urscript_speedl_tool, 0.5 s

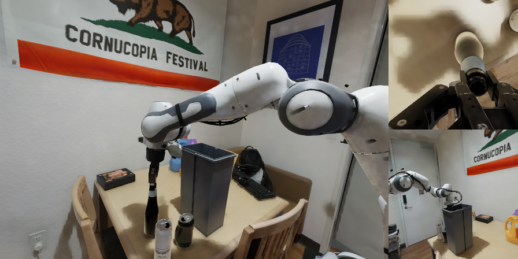R -147 355 639, -5 100 -1, 11 0 -99, 29. Camera 569, 1 17 99, 100 -7 0

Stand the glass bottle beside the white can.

speedl(in_tool([0.000, 0.000, -0.001, 0.00, 0.00, 0.00]), a=5)
rq_move(254)
